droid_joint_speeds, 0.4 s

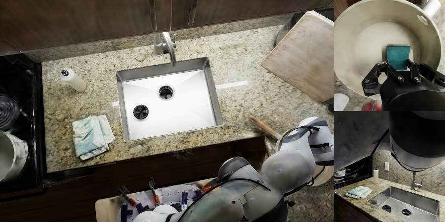R joints -60 62 -23 -67 25 124 19, 201 -730 20, 0 1 -100, 97 -23 0, 60. Camera 276 -63 1115, 21 -4 -98, -18 -98 0

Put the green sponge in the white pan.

[0.00, -0.01, 0.00, -0.01, 0.00, 0.00, 0.00, 0.77]
